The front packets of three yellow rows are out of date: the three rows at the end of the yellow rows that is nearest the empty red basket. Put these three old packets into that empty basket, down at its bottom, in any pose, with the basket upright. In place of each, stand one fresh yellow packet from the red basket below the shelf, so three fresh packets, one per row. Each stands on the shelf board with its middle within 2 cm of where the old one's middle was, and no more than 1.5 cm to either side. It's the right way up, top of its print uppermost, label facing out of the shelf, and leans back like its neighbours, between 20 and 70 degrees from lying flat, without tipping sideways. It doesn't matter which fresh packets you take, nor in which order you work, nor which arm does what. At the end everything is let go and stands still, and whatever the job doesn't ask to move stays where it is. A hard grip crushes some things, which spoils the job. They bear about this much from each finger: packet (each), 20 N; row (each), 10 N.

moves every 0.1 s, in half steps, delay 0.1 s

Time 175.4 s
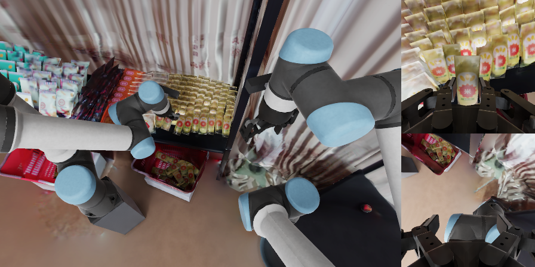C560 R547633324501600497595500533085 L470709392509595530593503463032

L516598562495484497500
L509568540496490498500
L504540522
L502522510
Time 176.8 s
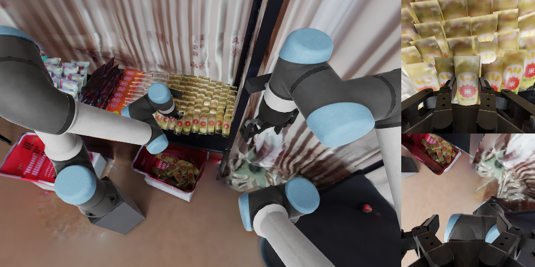C560 R547633324501600497595500533085 L473722401508596528595501470032

L498498499500500500505
L499496497500500500505
L496476487
L491456473
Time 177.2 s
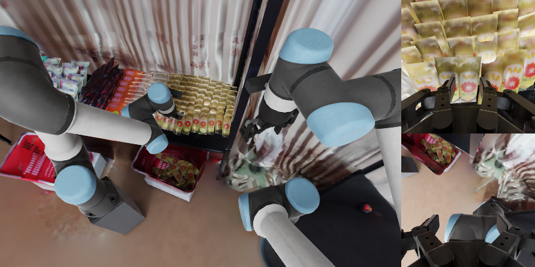C560 R547633324501600497595500533085 L473722401508596528595501470037

L481426462503500499500
L474404453505498498500
L461388453513496496511
L449380454519494494511
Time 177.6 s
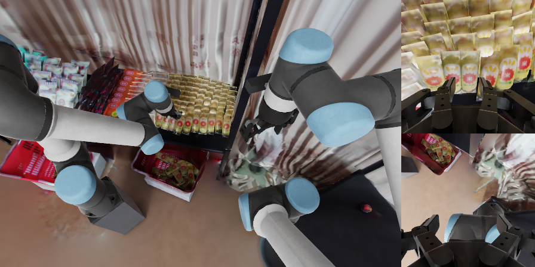C560 R547633324501600497595500533085 L471714397508595529595501470037

L445392463522492491511
L445406470522492491511
L458434481517494493505
L472460488512496495500
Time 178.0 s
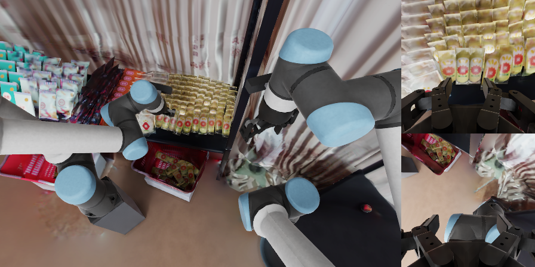C560 R547633324501600497595500533085 L465701392510592537596501473048

L485478495506498496500
L492490498
L498496499
hold
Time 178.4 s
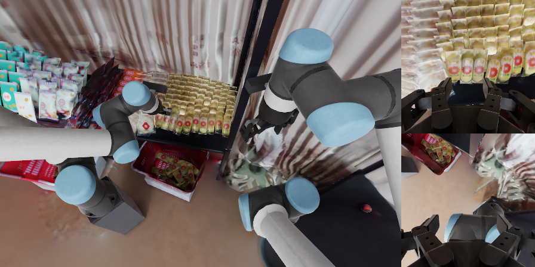C560 R547633324501600497595500533085 L462697391511591540597500474048

hold
hold
hold
hold
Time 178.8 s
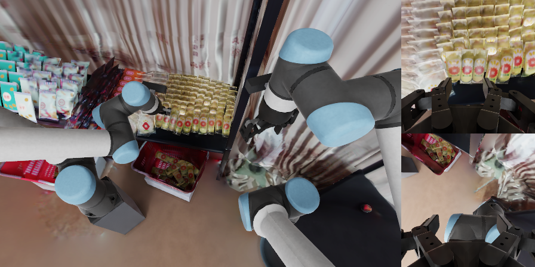C560 R547633324501600497595500533085 L462697391511591541597500474048

hold
hold
hold
hold
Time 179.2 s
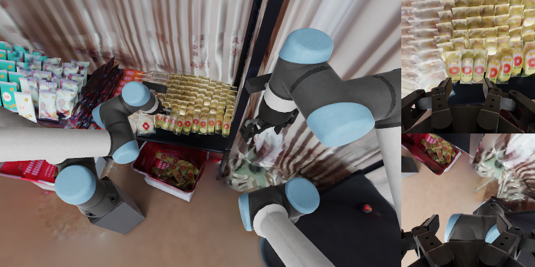C560 R547633324501600497595500533085 L462697391511591541597500474048

hold
hold
hold
hold
